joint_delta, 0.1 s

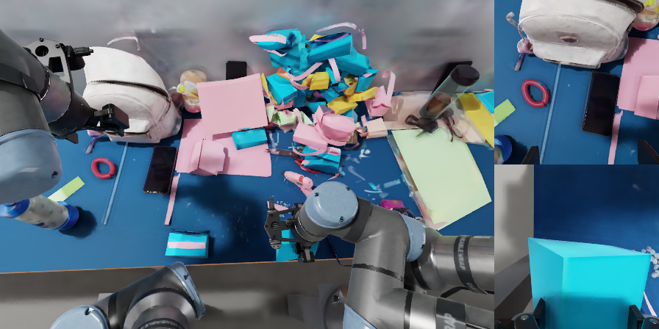R joints -22 -58 -158 -55 90 -24, 194 -152 27, 0 0 -100, 100 3 0, 67. L joints -65 -59 -123 -74 86 15, 370 285 283, 26 4 -97, 15 -99 0, 88. Camera 69 5 743, 44 -4 -90, -4 -100 3

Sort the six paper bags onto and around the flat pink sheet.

R507493495512500504501
